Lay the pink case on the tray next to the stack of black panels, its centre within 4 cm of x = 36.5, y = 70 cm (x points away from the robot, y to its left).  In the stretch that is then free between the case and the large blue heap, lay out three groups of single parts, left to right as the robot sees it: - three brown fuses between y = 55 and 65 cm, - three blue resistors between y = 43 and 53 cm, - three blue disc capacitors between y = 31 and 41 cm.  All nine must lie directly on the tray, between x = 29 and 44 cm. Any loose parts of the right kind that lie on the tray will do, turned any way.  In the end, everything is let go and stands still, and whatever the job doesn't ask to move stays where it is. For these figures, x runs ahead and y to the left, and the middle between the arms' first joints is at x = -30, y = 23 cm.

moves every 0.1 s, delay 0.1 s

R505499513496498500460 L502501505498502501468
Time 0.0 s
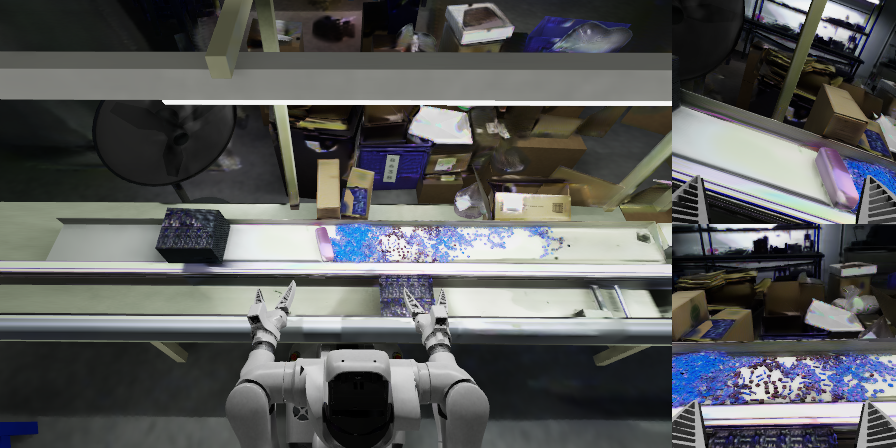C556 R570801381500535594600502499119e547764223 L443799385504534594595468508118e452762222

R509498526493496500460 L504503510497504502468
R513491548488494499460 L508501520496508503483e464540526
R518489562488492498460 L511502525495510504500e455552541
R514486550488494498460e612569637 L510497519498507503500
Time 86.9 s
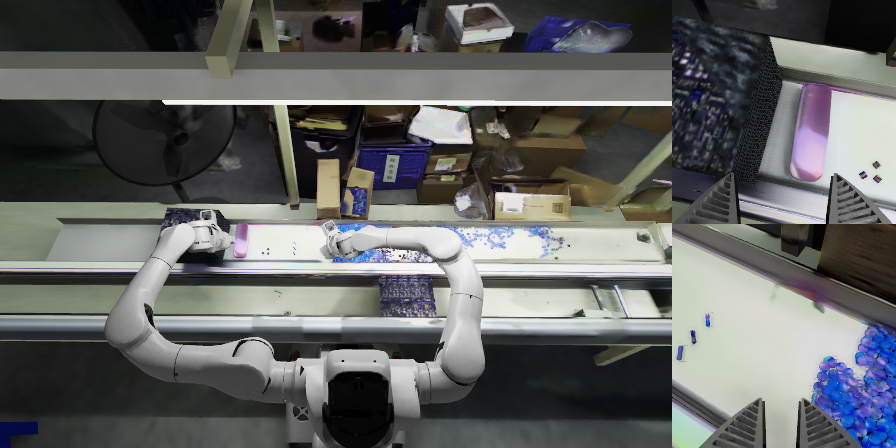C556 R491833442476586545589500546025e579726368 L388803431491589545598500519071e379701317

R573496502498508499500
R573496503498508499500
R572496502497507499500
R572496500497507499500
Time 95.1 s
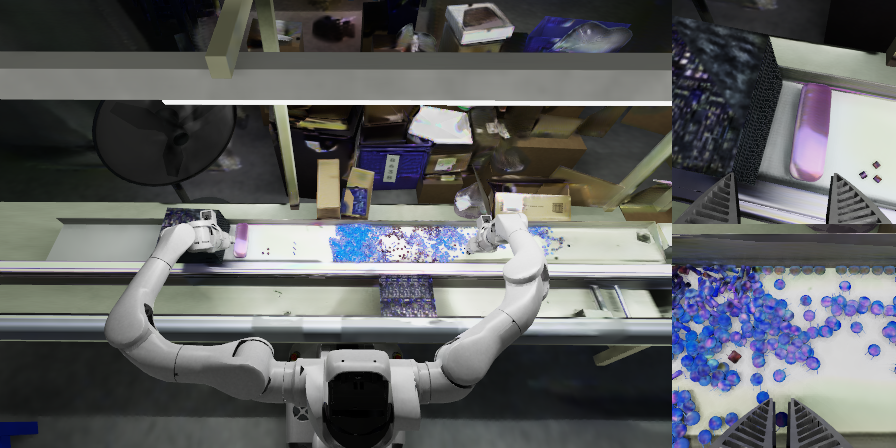C556 R633840440500595530600501499010e618725343 L388803431491589545598500519071e379701317

R502500499
hold
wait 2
R493491500
R486483501500498500500
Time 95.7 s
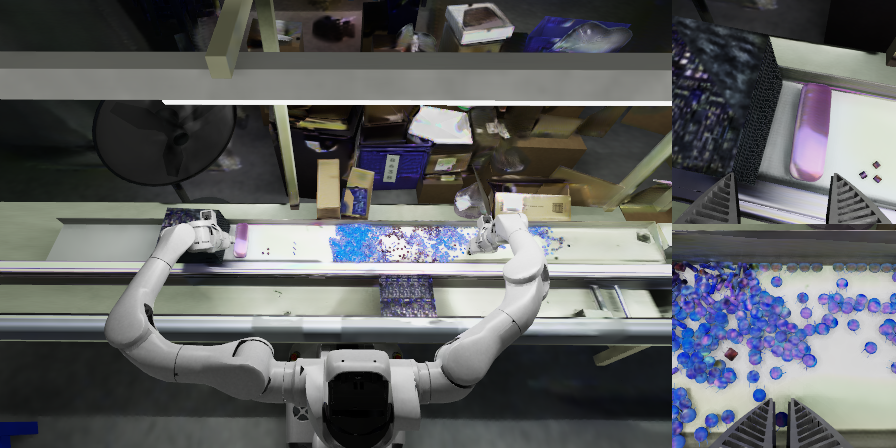C556 R634839440501595530600500499010e618724343 L388803431491589545598500519071e379701317

R463484504502495501500
R446488506503492500500
R433493508504490501500
R430495510504490502500
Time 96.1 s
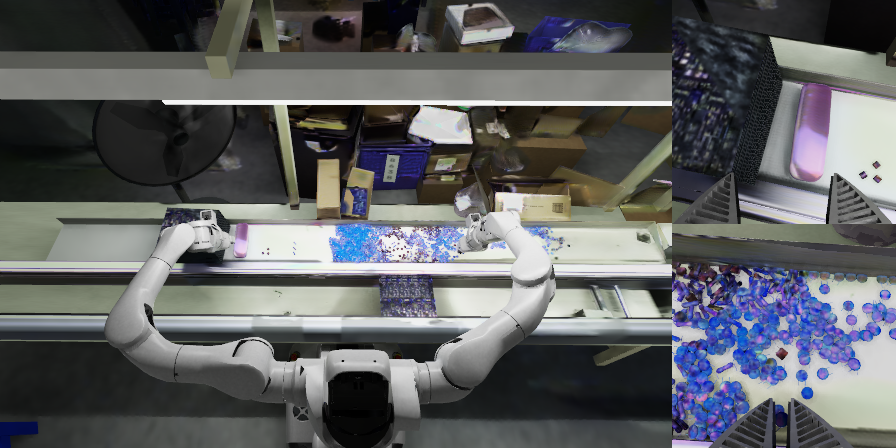C556 R613835441497595532599499511010e619720342 L388803431491589545598500519071e379701317

R430498508504490502500
R430498508504490501500
R428498508503489502500
R428499507503489502500
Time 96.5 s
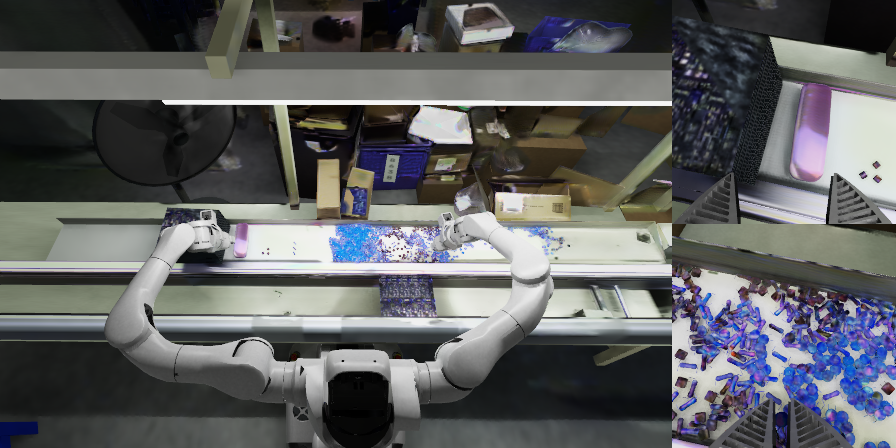C556 R590834444492593535597500523010e617719344 L388803431491589545598500519071e379701317

R430501506503490501500
R429501505503490501500
R428501505503489502500
R428501504503489502500
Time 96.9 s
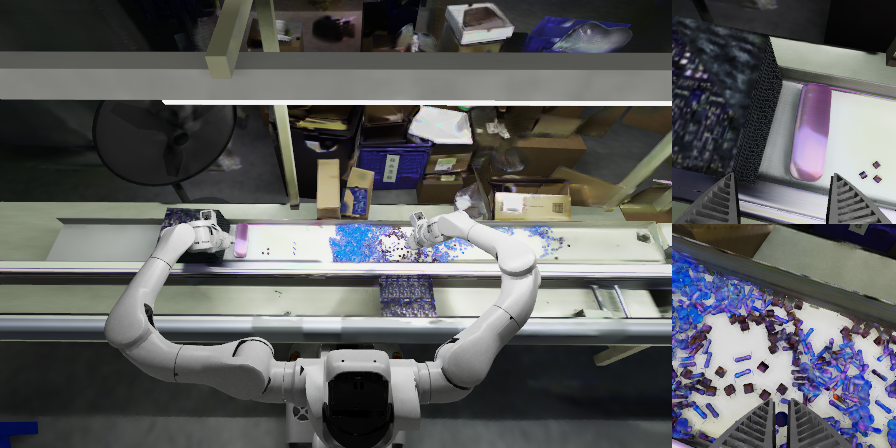C556 R560834447485591538592499538010e609719352 L388803431491589545598500519071e379701317

R429501504502490502500
R428502503502490502500
R428502504503490502500
R428502504503490502500
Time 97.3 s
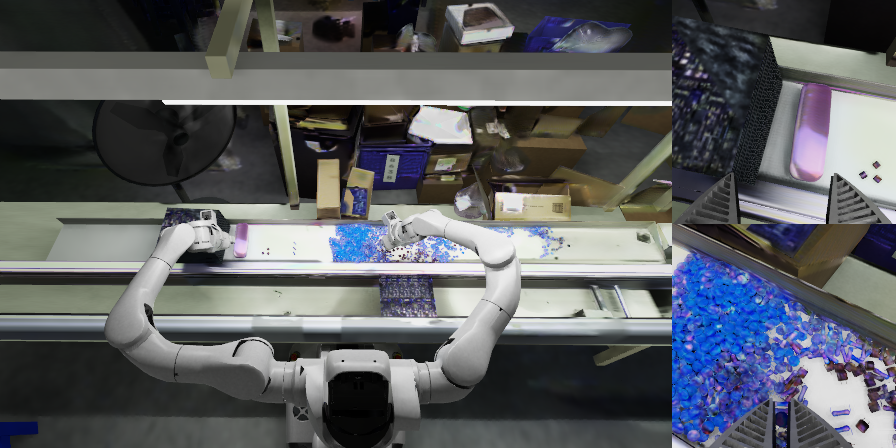C556 R536834449479590538587499549010e600721359 L388803431491589545598500519071e379701317

R429501504502490502500
R428501504502489502500
R428502503502489503500
R428502502502489502500
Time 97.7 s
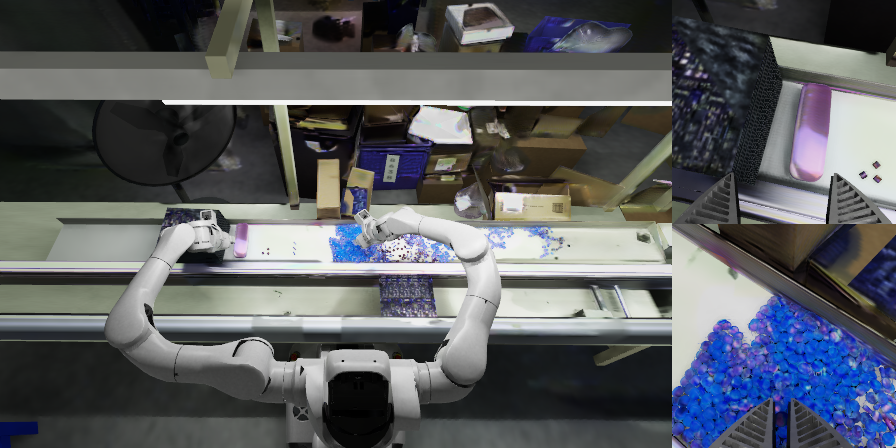C556 R506834452470588538578500563010e583724367 L388803431491589545598500519071e379701317

R429503503502490502500
R429505502502490503500
R440514500501491502500
R450520499501493502500
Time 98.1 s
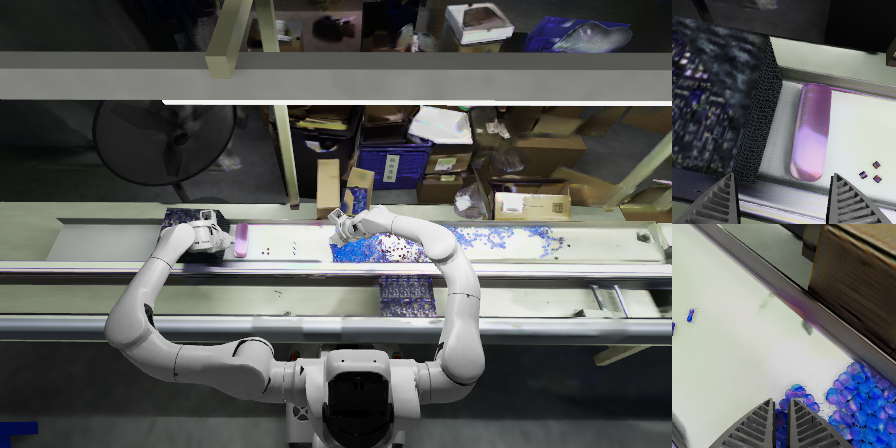C556 R482837455463586536570500572010e568730370 L388803431491589545598500519071e379701317

R469521497500496501500
R484521496
R494513498500499500516
R496506498500499501516
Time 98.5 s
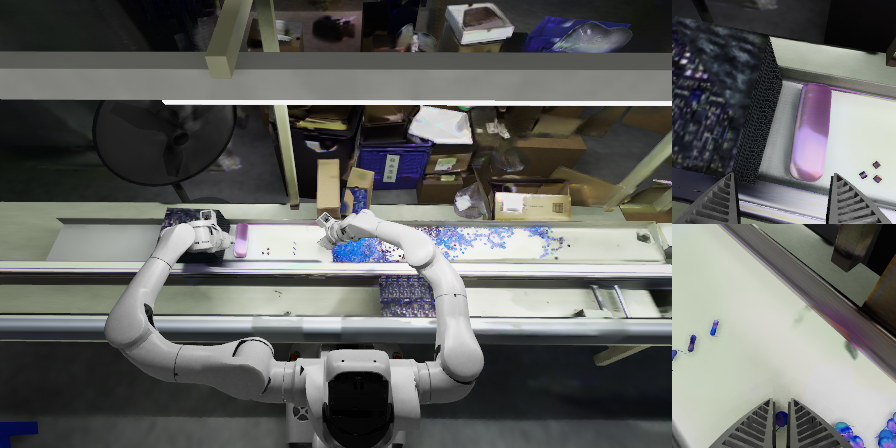C556 R477843454462586535567500574018e561735370 L388803431491589545598500519071e379701317

R497501500500500501511
R498501500
R498501499
R498501498
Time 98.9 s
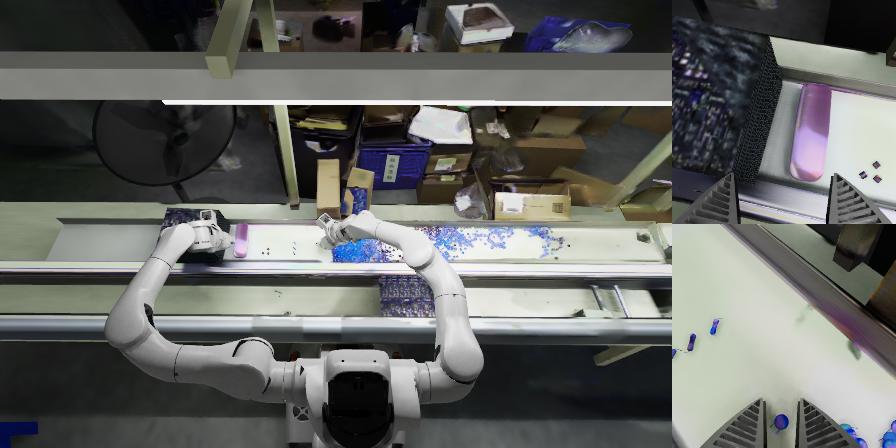C556 R477843455462586535567500574024e560736369 L388803431491589545598500519071e379701317

R498500499
hold
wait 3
R502488500
R504475500
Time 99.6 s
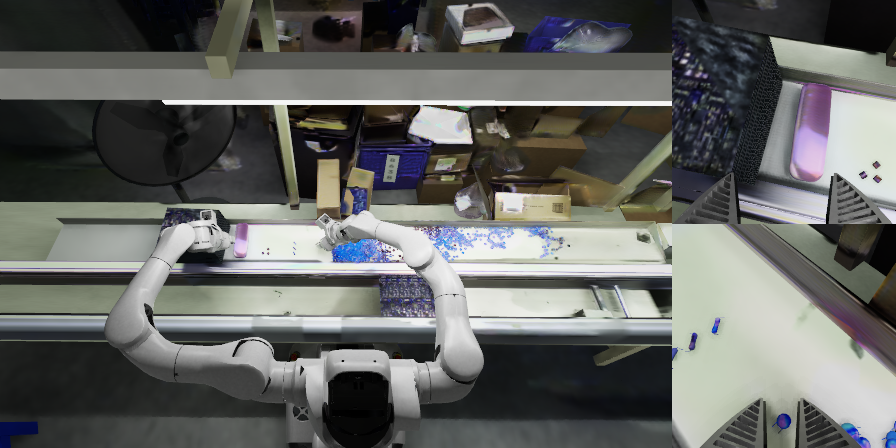C556 R476843454462586534567500574024e563734370 L388803431491589545598500519071e379701317

R523470501500502499500
R541472500500504499500
R560482499499505499500
R569490499499506498500
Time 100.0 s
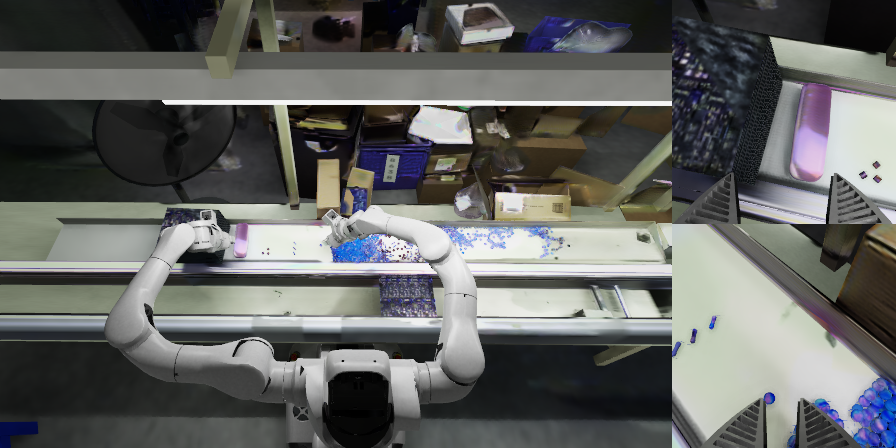C556 R493833452464587535571501570024e576726368 L388803431491589545598500519071e379701317

R575496499499507498500
R573496499499507499500
R574496500499507499500
R573496499499507498500
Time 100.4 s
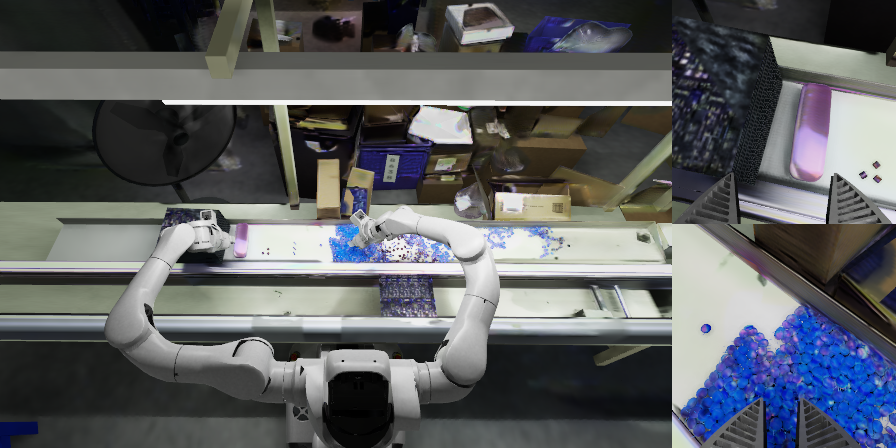C556 R521833450470588536577500563024e594721363 L388803431491589545598500519071e379701317

R573496498499507498500
R572497498499507499500
R573498497499507499500
R574498496498507499500
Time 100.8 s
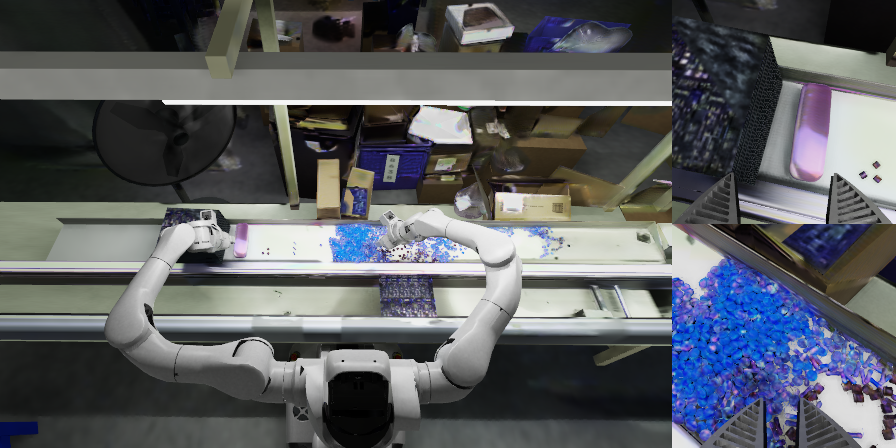C556 R546833449474589537582500557024e606718355 L388803431491589545598500519071e379701317

R573497496498507499500
R574497497498507498500
R573497497498507498500
R574497496498507498500
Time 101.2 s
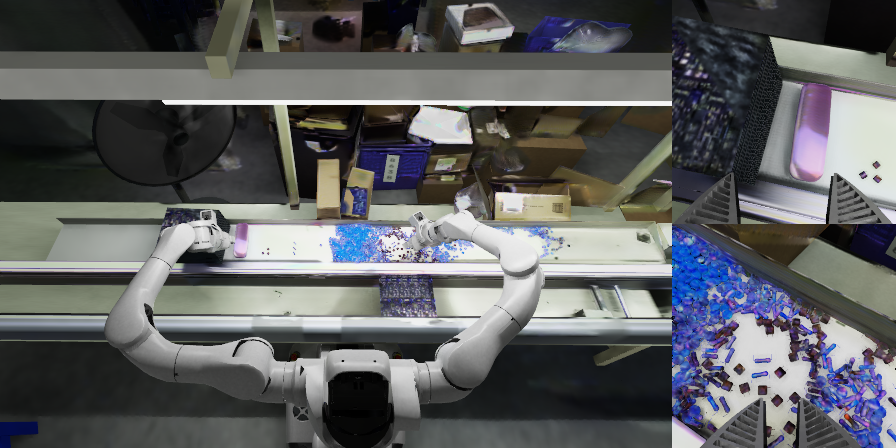C556 R574833446479591536587501549024e615717346 L388803431491589545598500519071e379701317

R574498496498507499500
R574498496499507499500
R574499496499507498500
R573499496498507499500
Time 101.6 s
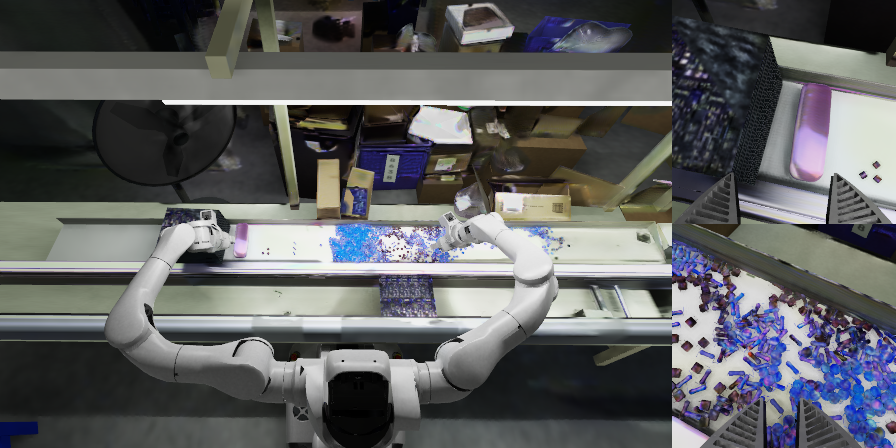C556 R606833444484592536592500540024e620718340 L388803431491589545598500519071e379701317

R566501497498506499500
R561506497498506498500
R542513499499504499500
R528518501499502499500
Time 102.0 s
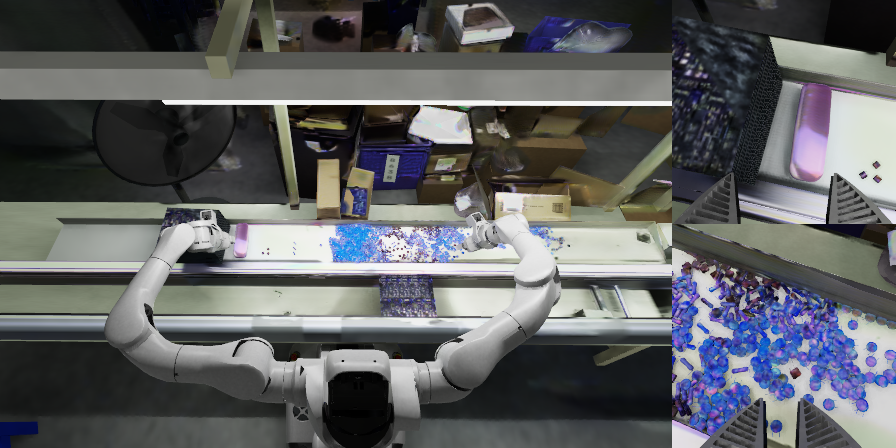C556 R627836443487593535594500533024e620722340 L388803431491589545598500519071e379701317

R513520502
R503519504
R498511503
R498505500
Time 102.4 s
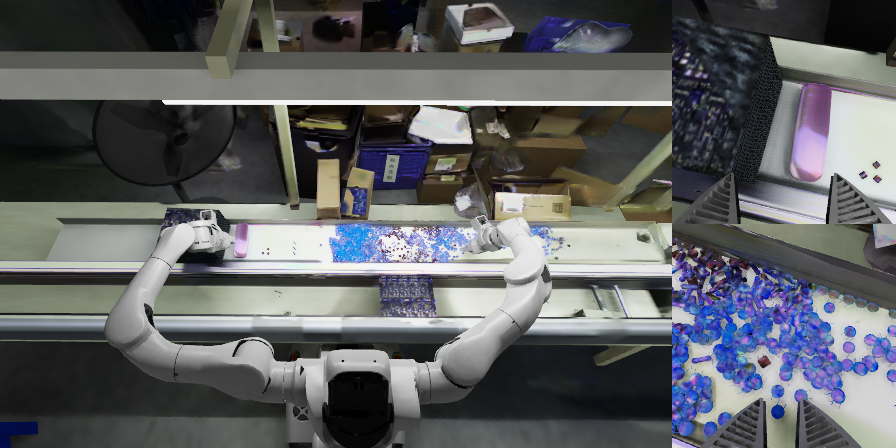C556 R629842444488593534594500533024e619725342 L388803431491589545598500519071e379701317

hold
R498499501
R498499501
R498499501
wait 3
R498501502500500500493
R497502503500500500493
R498504502500500500495
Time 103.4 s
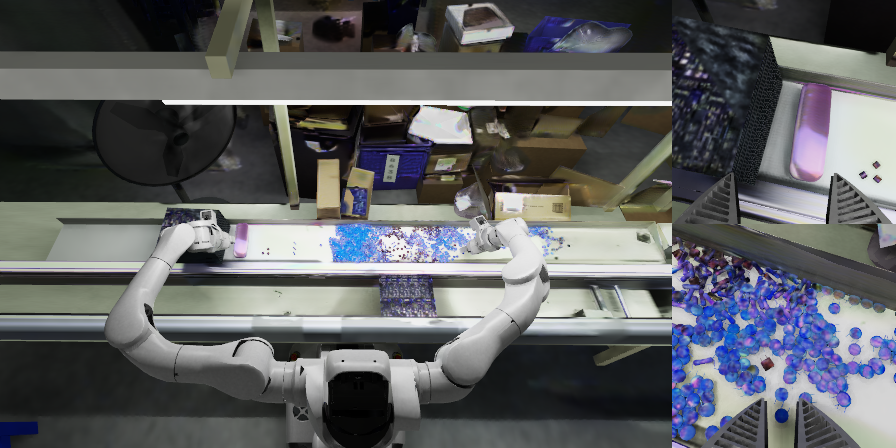C556 R628842445488593535594500533017e618726343 L388803431491589545598500519071e379701317

R500504500
R501504500
R501503500
R500503500
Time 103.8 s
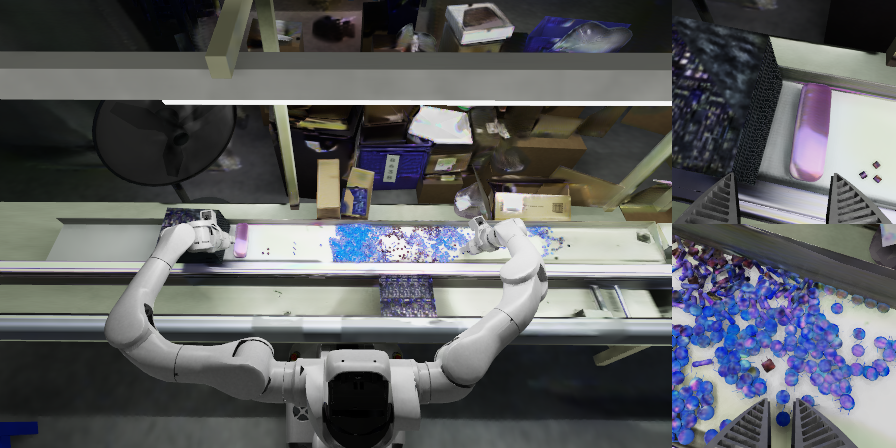C556 R628843444488593534594500533017e618727343 L388803431491589545598500519071e379701317

R500503500
R500503500
R501502500
hold
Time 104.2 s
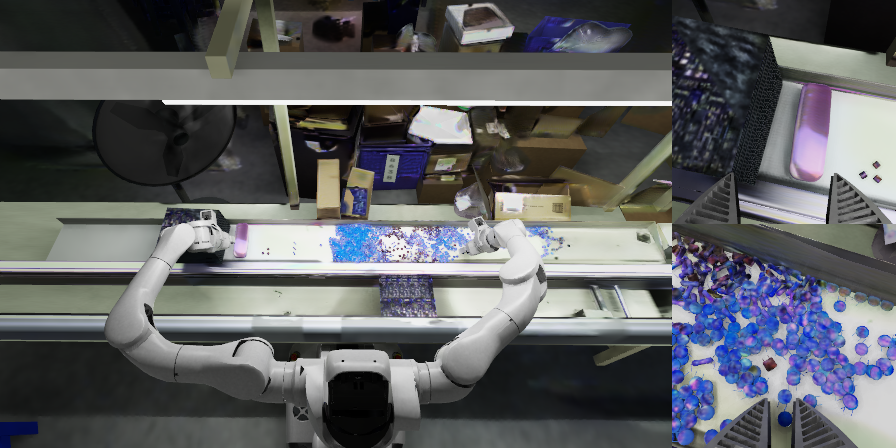C556 R628844444488593534594500533017e618728343 L388803431491589545598500519071e379701317

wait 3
R500501501
R500502501
R500502500
hold
